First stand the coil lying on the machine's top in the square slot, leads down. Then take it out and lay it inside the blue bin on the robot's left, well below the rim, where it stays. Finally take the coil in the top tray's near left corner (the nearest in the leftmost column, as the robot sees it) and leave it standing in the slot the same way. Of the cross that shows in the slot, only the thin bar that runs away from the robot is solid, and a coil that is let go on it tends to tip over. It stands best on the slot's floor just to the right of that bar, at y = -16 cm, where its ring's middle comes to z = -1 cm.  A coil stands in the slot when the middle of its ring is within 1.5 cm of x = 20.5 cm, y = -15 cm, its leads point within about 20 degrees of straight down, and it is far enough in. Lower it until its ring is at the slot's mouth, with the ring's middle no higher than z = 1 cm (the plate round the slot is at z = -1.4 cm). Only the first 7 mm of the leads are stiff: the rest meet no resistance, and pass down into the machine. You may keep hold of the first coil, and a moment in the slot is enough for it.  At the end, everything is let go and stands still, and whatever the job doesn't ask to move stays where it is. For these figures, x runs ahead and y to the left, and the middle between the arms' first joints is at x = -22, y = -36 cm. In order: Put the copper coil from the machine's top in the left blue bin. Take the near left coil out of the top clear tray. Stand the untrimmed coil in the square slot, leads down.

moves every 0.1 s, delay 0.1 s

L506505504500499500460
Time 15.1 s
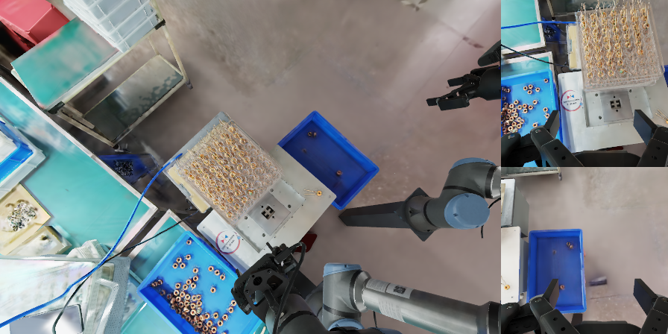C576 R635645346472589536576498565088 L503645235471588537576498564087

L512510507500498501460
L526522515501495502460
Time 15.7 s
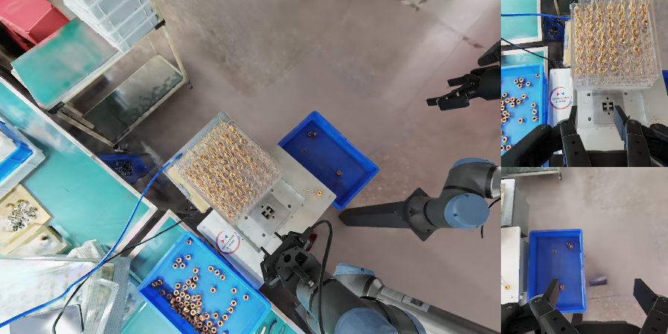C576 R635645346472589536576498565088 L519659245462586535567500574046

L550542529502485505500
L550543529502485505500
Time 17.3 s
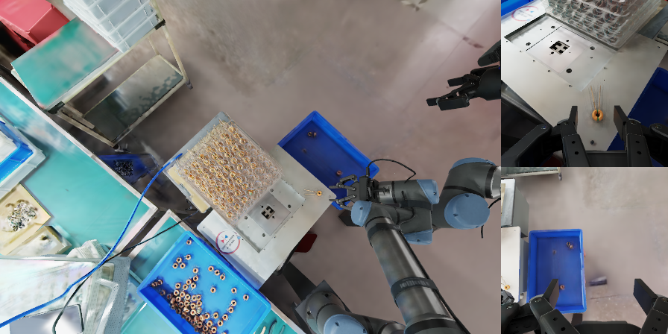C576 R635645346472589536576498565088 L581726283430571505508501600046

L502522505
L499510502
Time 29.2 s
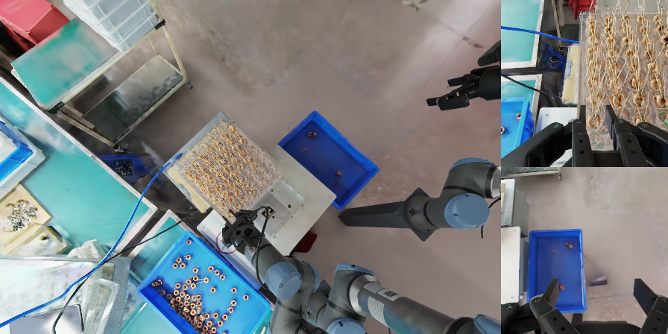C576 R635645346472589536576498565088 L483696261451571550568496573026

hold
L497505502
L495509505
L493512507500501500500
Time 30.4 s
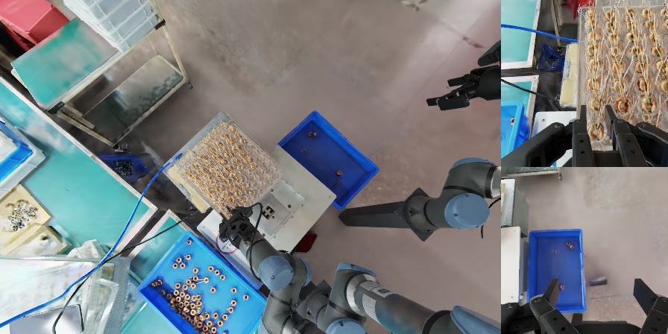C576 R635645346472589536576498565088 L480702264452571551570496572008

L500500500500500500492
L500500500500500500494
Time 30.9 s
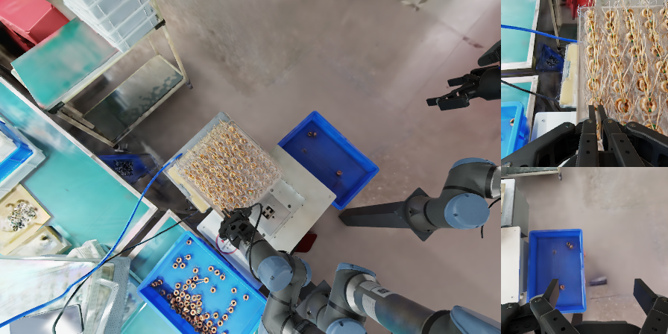C576 R635645346472589536576498565088 L480701264452571551570496572006

L503474497500499499494
L507472494499497499494
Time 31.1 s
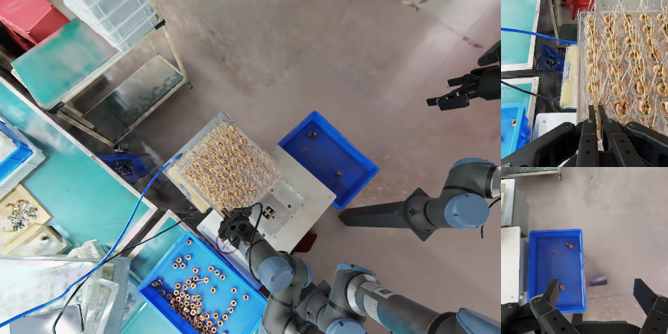C576 R635645346472589536576498565088 L480696263452571551569495572006

L517478483497492496494
L526486475496487494494
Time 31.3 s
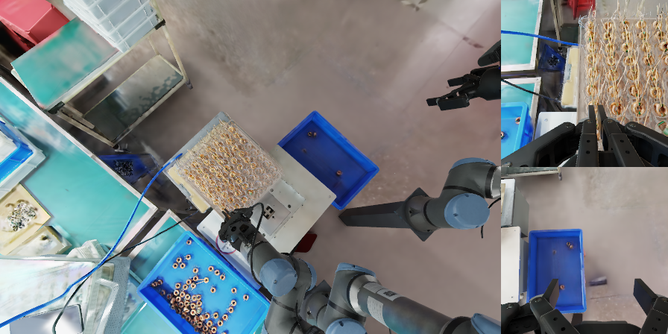C576 R635645346472589536576498565088 L483692260451574547565495576006

L532501469495483491494
L533513469494481490494
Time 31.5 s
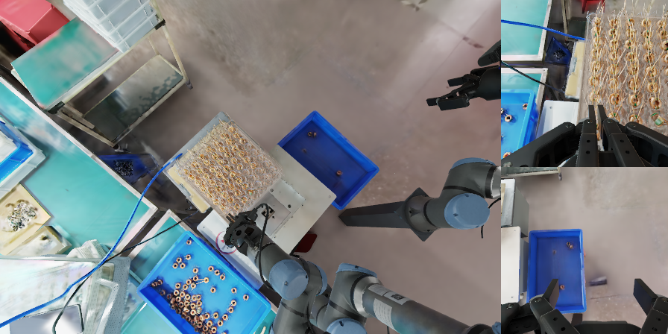C576 R635645346472589536576498565088 L489692255450578539556494583006

L529530473493480489494
L525541477493480489494
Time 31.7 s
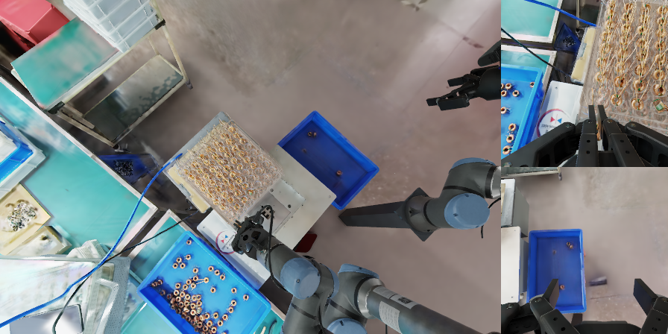C576 R635645346472589536576498565088 L493695251451581532547494588006

L519558483493481488494
L514567486493481488494
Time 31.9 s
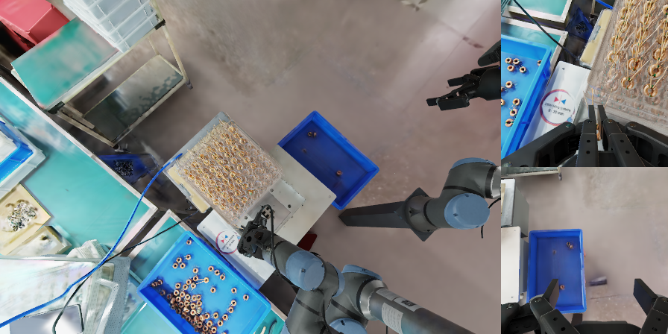C576 R635645346472589536576498565088 L497707247455587520532495595006

L509572490494481489494
L507571493494481490494
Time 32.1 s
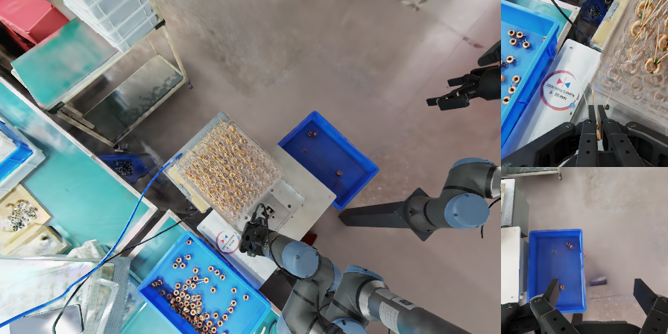C576 R635645346472589536576498565088 L498717246458590513523496597006

L505562495495486492494
L504553497496490494494
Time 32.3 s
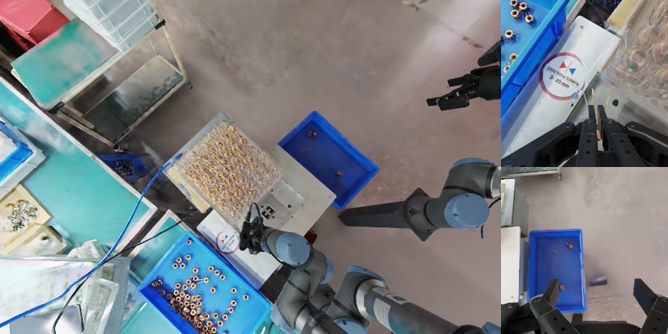C576 R635645346472589536576498565088 L499729245463593506512499599006

L502537498498496498494
L502529499
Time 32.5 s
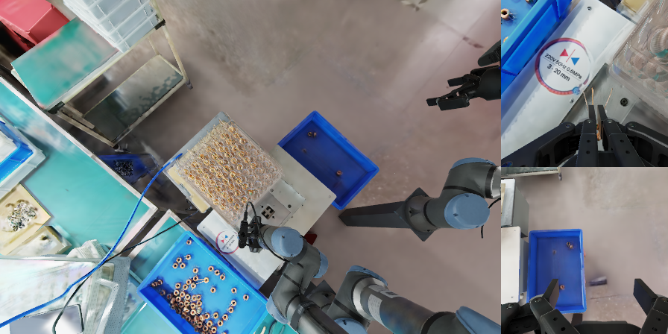C576 R635645346472589536576498565088 L499737245464593503509500600006

L502518498
L502514498
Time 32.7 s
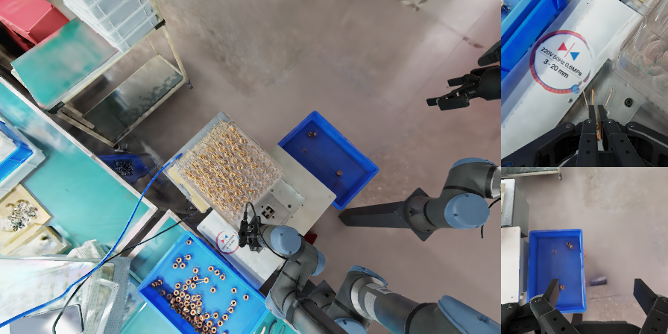C576 R635645346472589536576498565088 L499741245464593503509500600006

L502508498
L501507499
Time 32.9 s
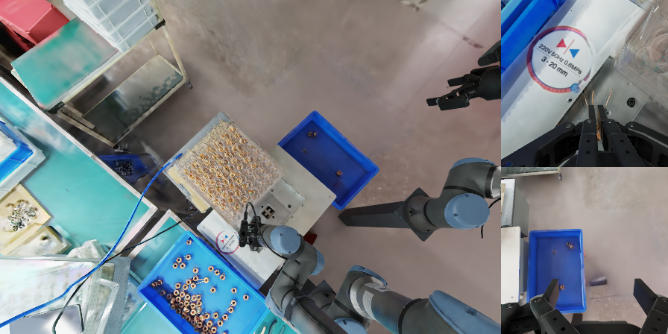C576 R635645346472589536576498565088 L500742245464593503509500600006

L501504499500500499529
L502503499500500499529
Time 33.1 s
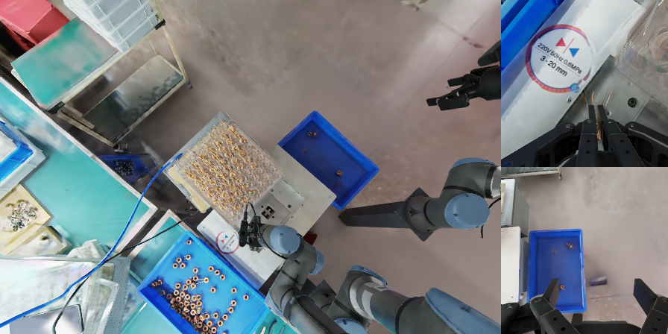C576 R635645346472589536576498565088 L499743245464593503509500600006

L502501499500500500529
L501501499500500500517
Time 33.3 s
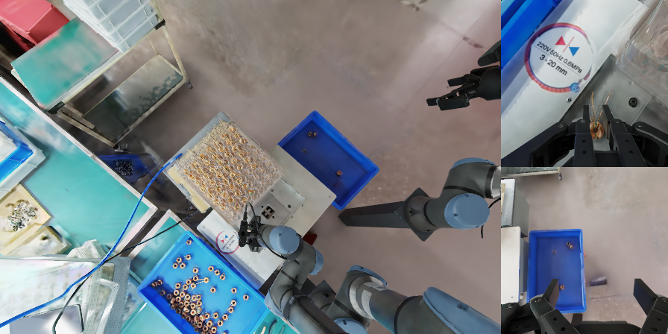C576 R635645346472589536576498565088 L500743245464593503509500600033

L501501499
L502502499
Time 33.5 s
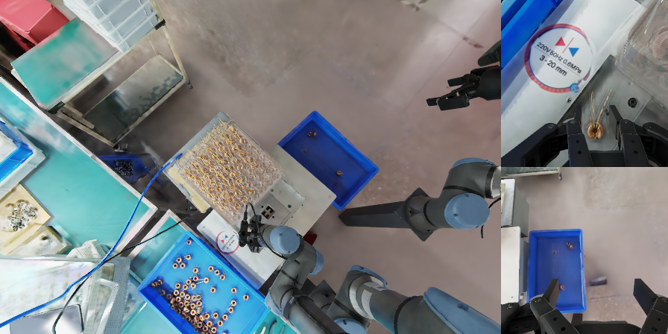C576 R635645346472589536576498565088 L500743245464593503509500600035

L502501499
hold
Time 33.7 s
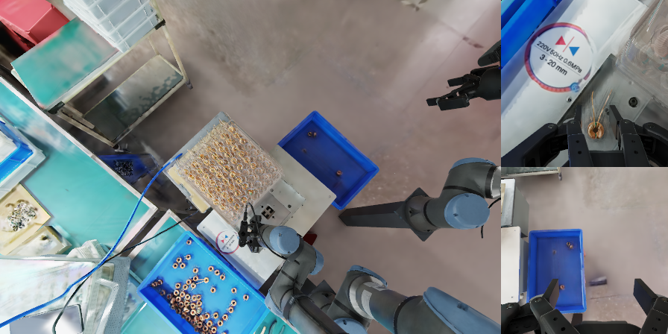C576 R635645346472589536576498565088 L500743245464593503509500600035

hold
hold
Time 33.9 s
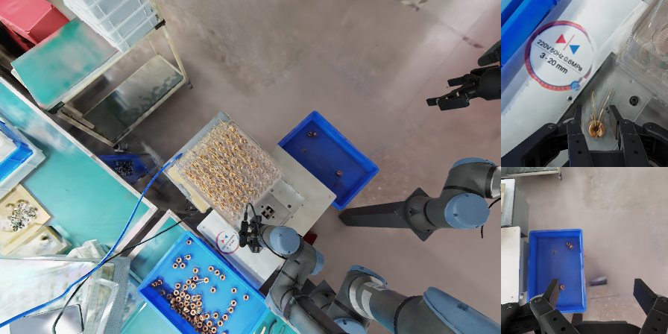C576 R635645346472589536576498565088 L500743245464593503509500600035

hold
L503500500501500507500
L506499500502500514500
L510501500502501522500
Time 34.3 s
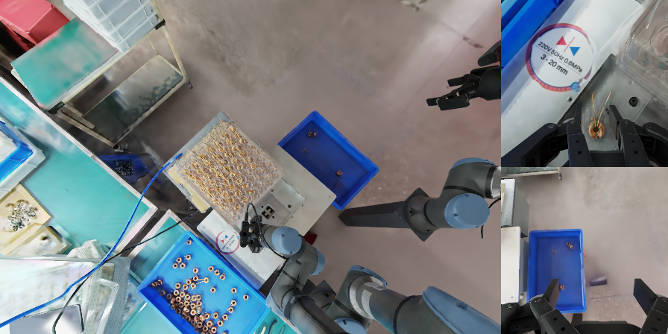C576 R635645346472589536576498565088 L501743245457590504509499600035

L510501499502501526500
L510503499502501524500
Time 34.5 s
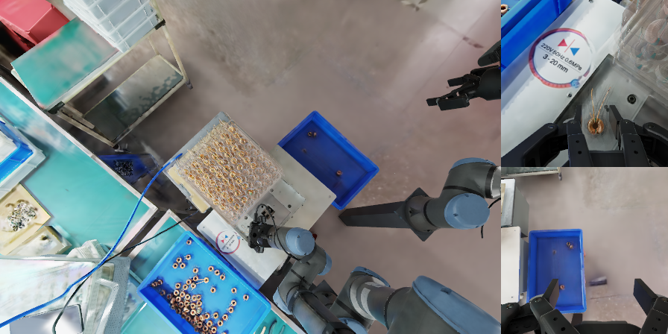C576 R635645346472589536576498565088 L503743245439579506510500600035

L508503499502501520500
L505504500501501510500
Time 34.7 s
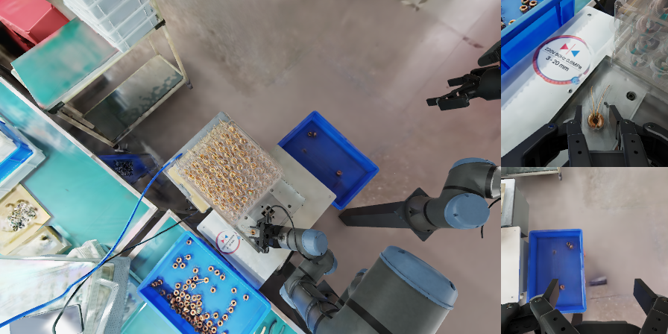C576 R635645346472589536576498565088 L504743245432573507510500599035

L503504500500500504500
L501502500500500500465
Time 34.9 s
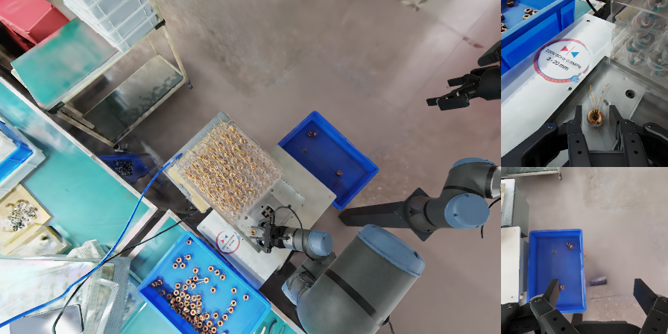C576 R635645346472589536576498565087 L504744244430571507510500599034

L501502500500500500465
L500501501500500500466
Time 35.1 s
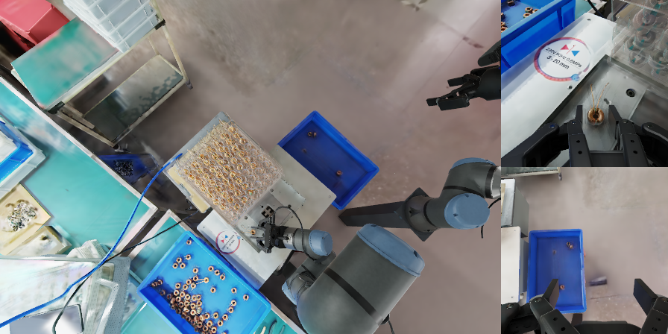C576 R635645346472589536576498565087 L504744244429570507510500599020

L500501500500500499480
L500501500500500499480
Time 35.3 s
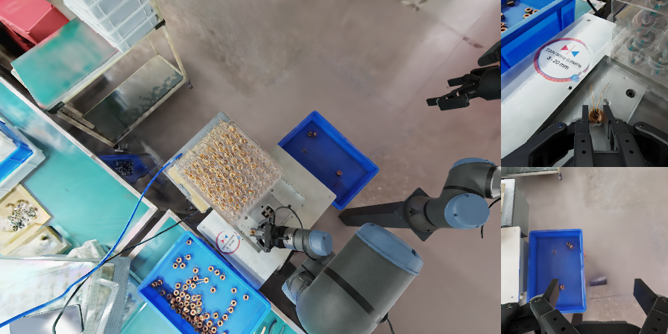C576 R635645346472589536576498565087 L504744244429570507510500599020

L500501501500500500480
hold
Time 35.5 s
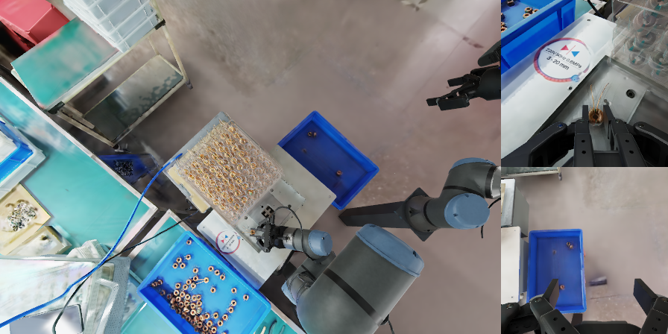C576 R635645346472589536576498565087 L504744244429570507510500599020

hold
hold
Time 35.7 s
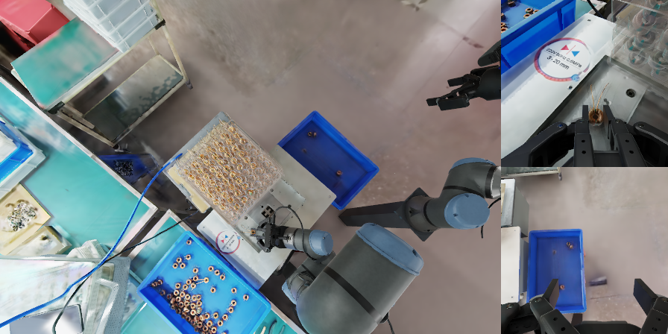C576 R635645346472589536576498565087 L505744244429570507510500599020

hold
L500495501
L500488501
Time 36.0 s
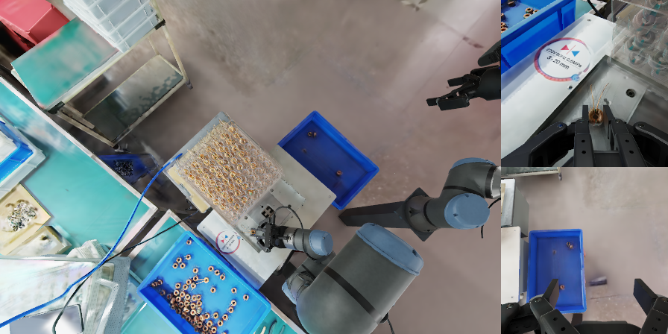C576 R635645346472589536576498565087 L505744244429570507510500599020

L500481501502499498490
L501479501503498497490
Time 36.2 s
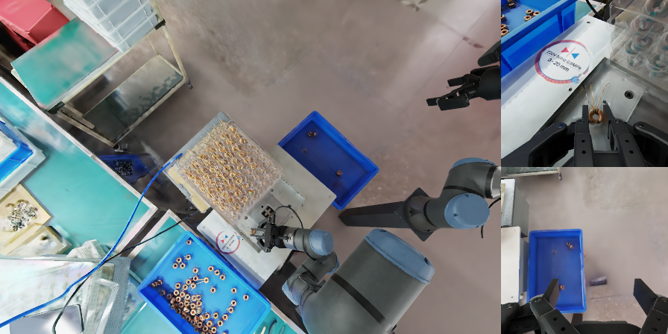C576 R635645346472589536576498565087 L505741245430571507510500599020

L503479502506494493490
L504479503508490490490
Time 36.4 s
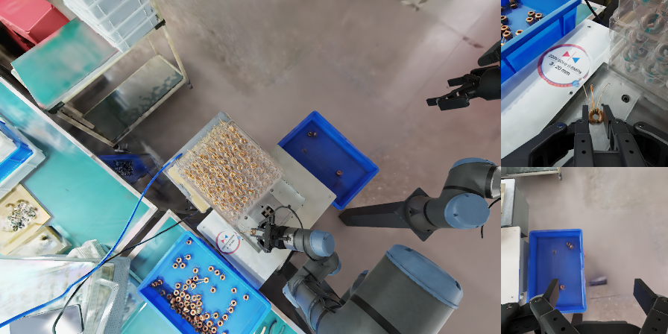C576 R635645346472589536576498565087 L505737245432573507507497600020

L504479505513485485490
L504479506516482482490
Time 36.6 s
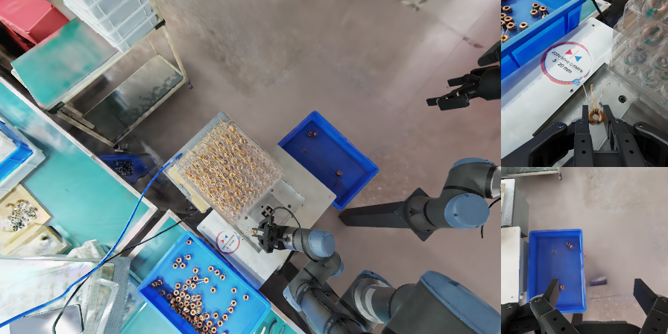C576 R635645346472589536576498565087 L507733245441580507495487599020

L506480508518480479490
L508480509519479478490
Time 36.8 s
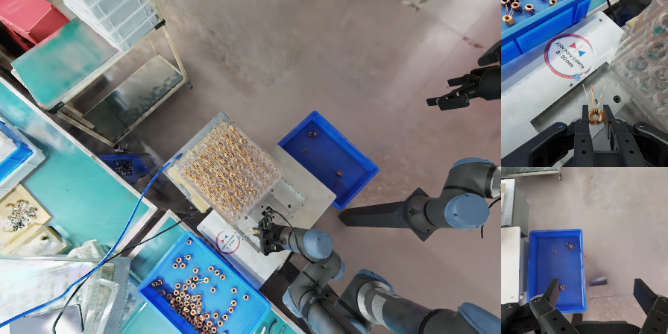C576 R635645346472589536576498565087 L508730246449585509483480597020

L510484512519479477490
L512486513519478477490
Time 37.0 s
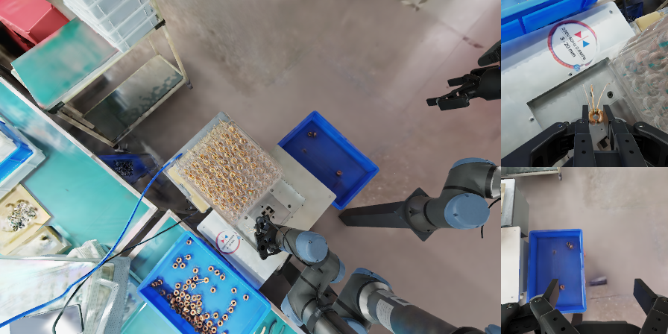C576 R635645346472589536576498565087 L510727249463592515463471588020

L513490516519479478490
L513491516519478478490
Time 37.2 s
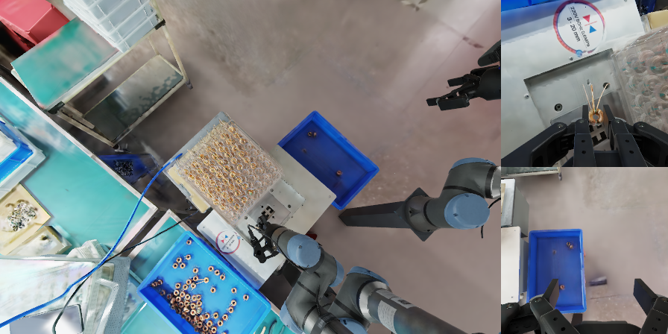C576 R635645346472589536576498565087 L513726252474594522447467578020

L512494517518479478490
L512495518518479477490
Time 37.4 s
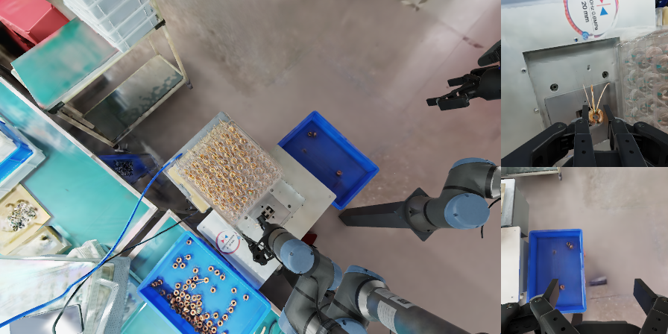C576 R635645346472589536576498565087 L516725255484594530432468566020

L512497519518479478490
L511499519519478477490
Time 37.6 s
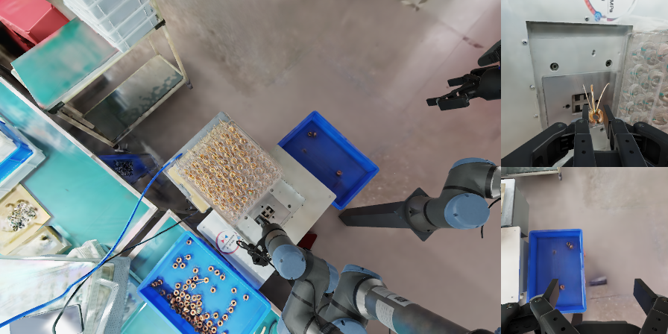C576 R635645346472589536576498565087 L517724257491592537423470556020

L511504518519478477490
L510507517519479477490
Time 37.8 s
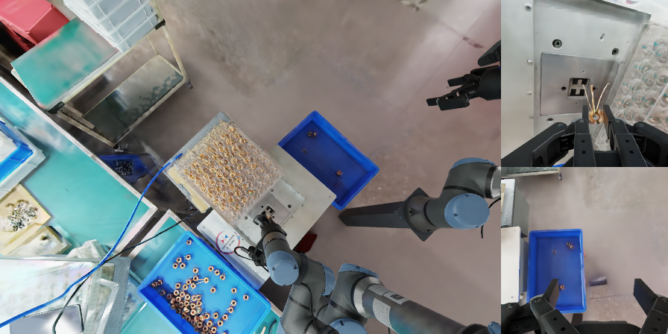C576 R635645346472589536576498565087 L519725261498588548412476540020

L508511515517480479490
L507514512516482480490
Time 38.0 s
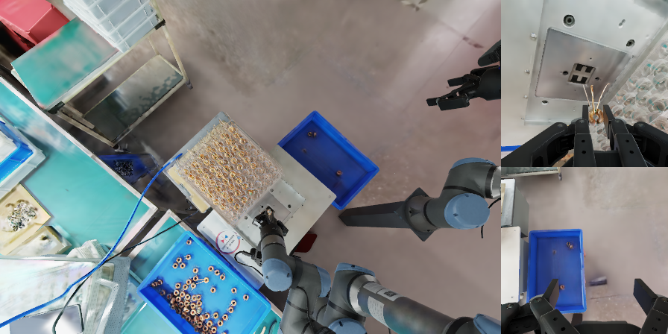C576 R635645346472589536576498565087 L521727264504580560404487523020

L504518508512486484490
L503519505510489488490
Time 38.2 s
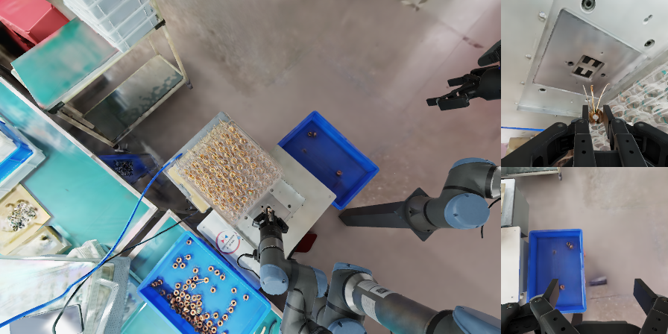C576 R635645346472589536576498565087 L522729266506575566401494515020

L501520503505493493490
L501520501503496496490
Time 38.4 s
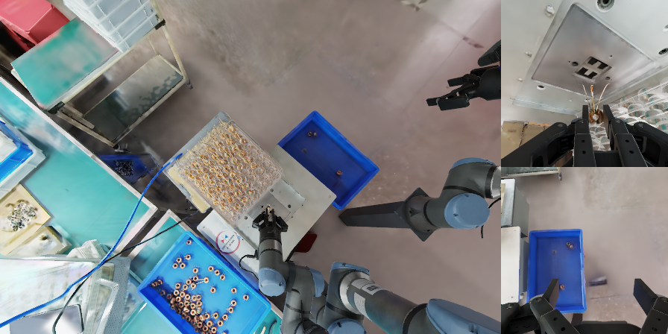C576 R635645346472589536576498565087 L522733266506572569400499510020

L500521501
L501521500
